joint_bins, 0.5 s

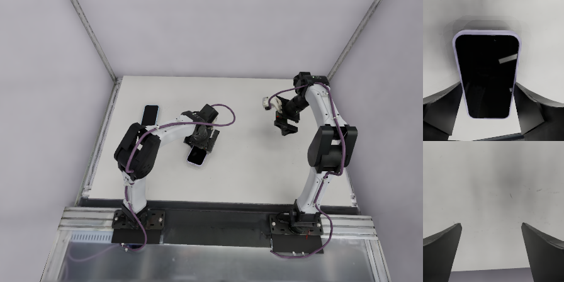R joints 0 113 104 -78 -23 -84, 383 -269 137, 4 39 -92, 100 -10 0, 90. L joints -38 111 77 -39 -4 -16, 313 78 39, 27 -10 -96, -35 -94 0, 75. Camera -168 14 949, 49 2 -87, 3 -100 0

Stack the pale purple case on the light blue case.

128 128 128 128 128 128 255 158 127 134 127 132 146 156
